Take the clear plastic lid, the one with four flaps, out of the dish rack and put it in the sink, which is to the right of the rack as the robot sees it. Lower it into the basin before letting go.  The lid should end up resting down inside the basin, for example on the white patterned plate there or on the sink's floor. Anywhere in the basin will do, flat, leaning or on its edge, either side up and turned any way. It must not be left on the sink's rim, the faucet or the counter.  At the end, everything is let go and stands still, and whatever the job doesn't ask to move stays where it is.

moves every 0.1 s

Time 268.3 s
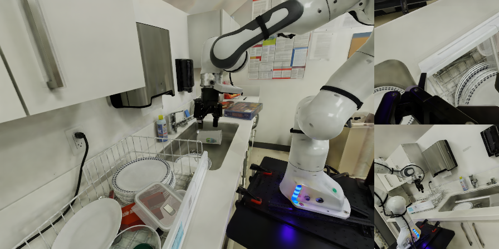C521 R514565411490597478426478436089e625468374

R490506491506499499472
R480512482512499498472
R479512482513499498474
R474516477516499498484
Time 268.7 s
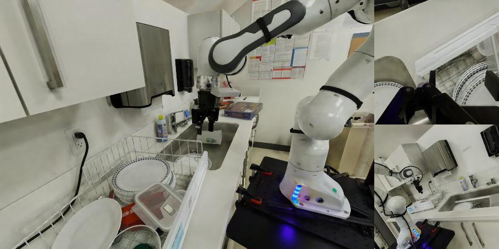C521 R510567407492599486427484433064e623468373

R472517477518499498493
R471517478518499498500
R468518475519499498500
R465518474519498498500
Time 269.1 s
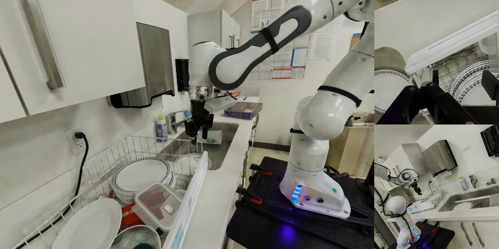C521 R503573399495600504429499430060e617467372

R464516476518499498500
R462516476518499498500
R460516477518499498500
R460515478517499498500
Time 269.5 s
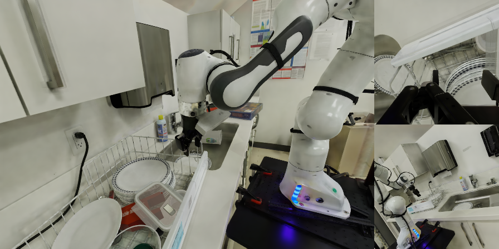C521 R495578391496597524431515429060e607466372

R458516476517499498500
R458517474517500498500
R461516476516501497500
R461517474515501496500
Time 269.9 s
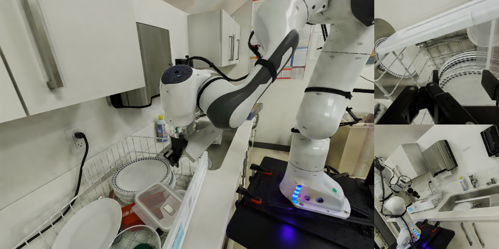C521 R486582384496590543433530432060e591466378

R459517473516501496500
R460517474514501497500
R459520470510502497500
R459522468507503497500
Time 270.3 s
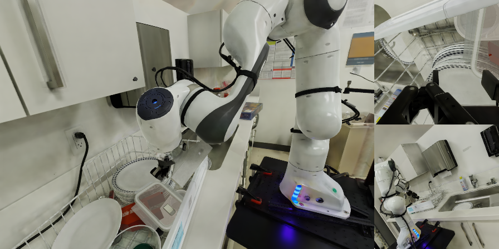C521 R477586376497583556435541435060e571471388

R459522467506503498500
R468517477504503498500
R468517477505502498500
R467516477506502499500
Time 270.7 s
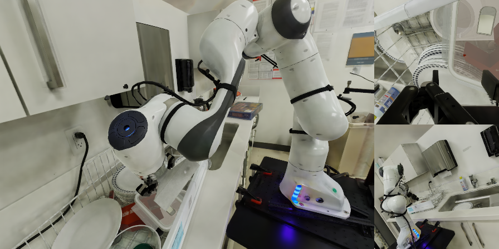C521 R468592368499581558436544437060e555481390

R464515474507502499500
R464517471507502499500
R466516473507502499500
R469515477506502499500
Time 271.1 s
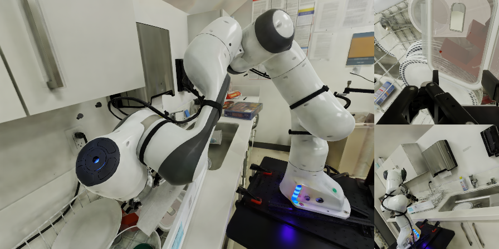C521 R460597360499578562437547439060e544490385

R473512482505502499500
R478507488505502500500
R481504491505502500500
R484501493504502500500
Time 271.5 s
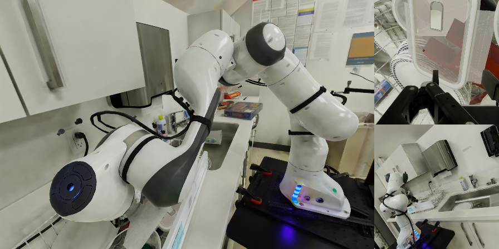C521 R454601355499577564437549440060e538498381

R486500494504502500500
R488499494504501500500
R488499495504501500500
R489499495504500500500
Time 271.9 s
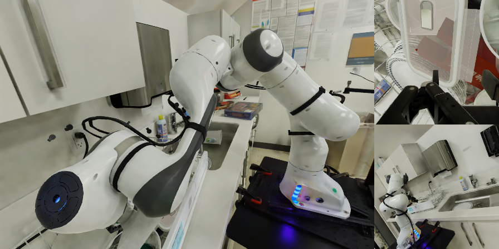C521 R452602353500577564436549441060e536501378

R489499496504500500500
R492498498504500499500
R494497500504500499500
R495496502504500499500
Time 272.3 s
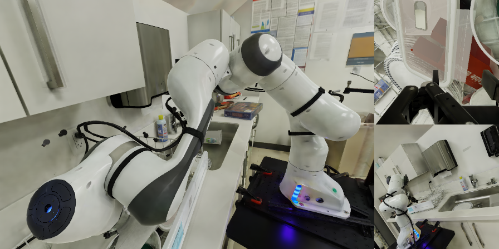C521 R451603351500576565436550442060e535503377

R495495503504500499500
R496494503503500499500
R496494503503500499500
R497495501
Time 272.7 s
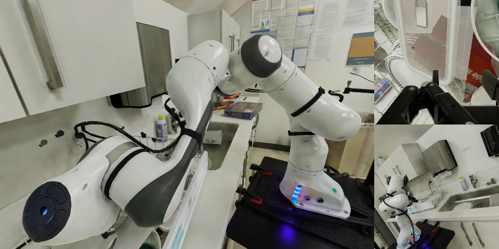C521 R450602352501575566436551443060e534504376

R498497501
hold
hold
hold
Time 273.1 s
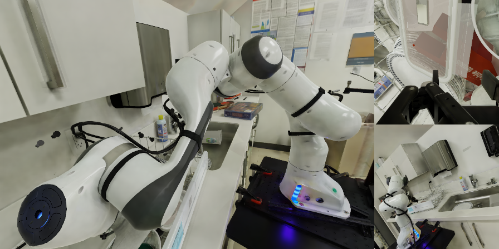C521 R449602352501574567436552443060e534505375

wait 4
R502505505
R504510509
R506516514
R508520517
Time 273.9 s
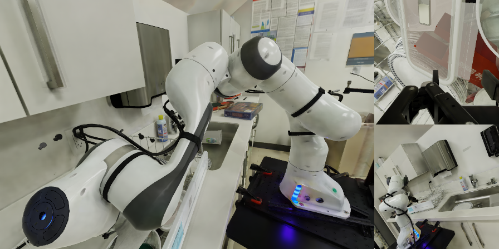C521 R450604354502573568437554444060e534505376

R508521516
R507520514498499502500
R505516510498499503500
R504512506497500503500
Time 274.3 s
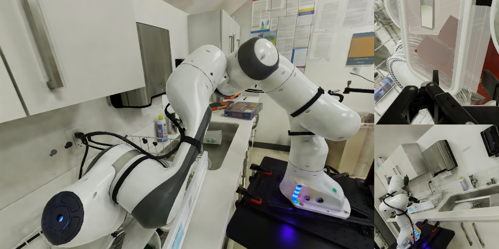C521 R452608359503572569438555444060e533505377

R503508503497500504460
R502505501497500504460
R502504501498500504460
R502503501498501504460
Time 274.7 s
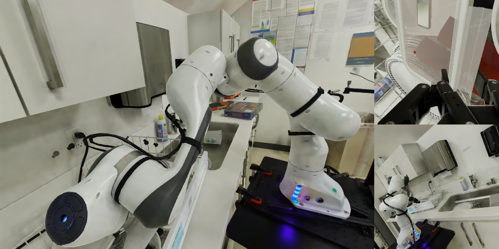C521 R451609359502573569438555444034e533505378

R502503501498501504462
R503502501498501503471
R503499502499500502480
R503498501499500501488
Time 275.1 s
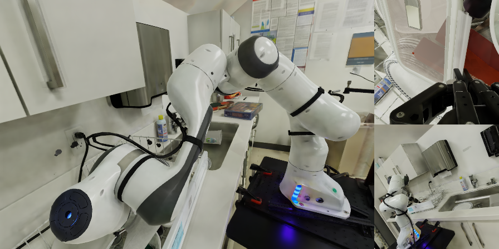C521 R451609359500573568436552444005e534504379

R504502500499500500495
R504504499
R504504499
R503504499
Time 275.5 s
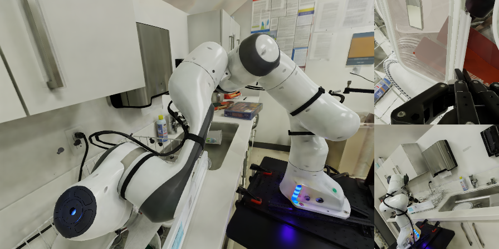C521 R451609359499574568436551443003e535503379

R503504499
R503504499
R503504499
R503504499
R503492500496500501497
R503481500493498504497
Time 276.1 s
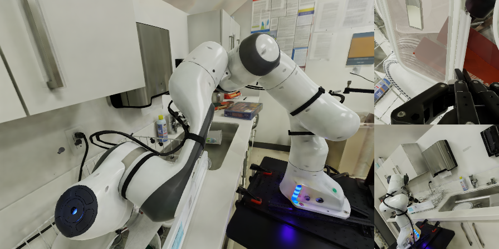C521 R452609359498575567436550442003e536501380

R504466502489497507497
R506453504487496509497
R508442506486495511497
R510437508486494512497
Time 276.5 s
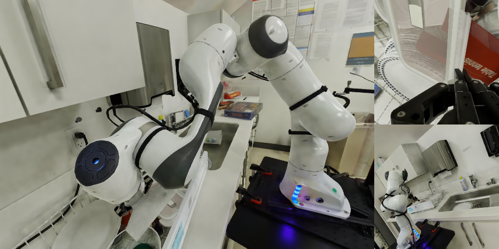C521 R451599360489583555434535434003e544490387

R512434510486493512497
R513432512486492513497
R513428513489492510497
R513424514493493508497
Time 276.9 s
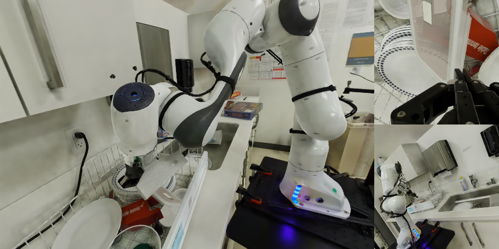C521 R454583362477589540434516427003e563475390

R513420516496494506497
R513417516497494506497
R516418524499494504497
R520420531501494504497
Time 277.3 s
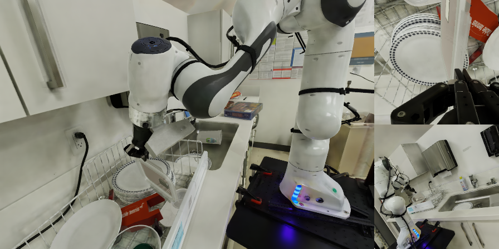C521 R459565369473590535434509425003e583467382

R524426541502493503497
R526432547503493503497
R525443545503493502497
R523452539502493502497
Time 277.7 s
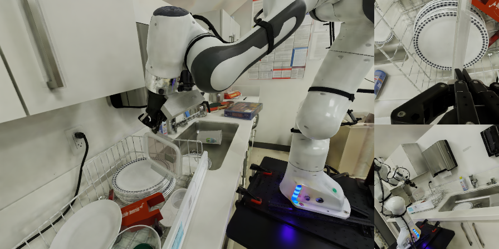C521 R467549385472589536435510425003e601465373

R521460531501493501497
R514469516500493501497
R512472515500492501497
R512474517500492501497
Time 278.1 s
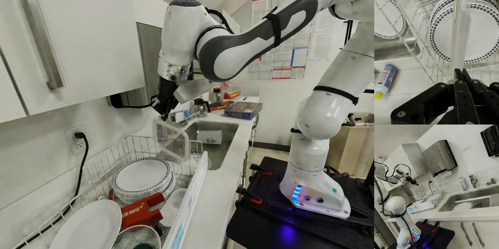C521 R473543396471589537435510425003e611466370

R513473523500492501497
R509475516500492501497
R510475517499492501497
R510476517499492500497
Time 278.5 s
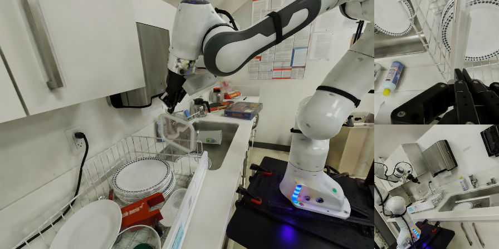C521 R479540407471588536436510424003e616467369

R510477519499492500497
R508477517500492500497
R505479512500492501497
R502481506500492501497
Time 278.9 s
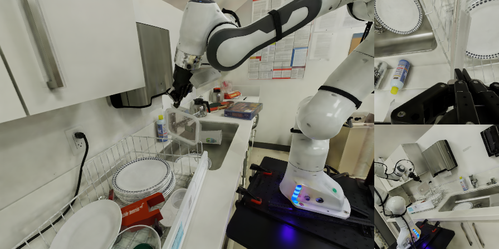C521 R483538416471589536436510424003e620468369

R499482503500492501497
R498483500500492501498
R496483498499492500497
R495484497499492500497
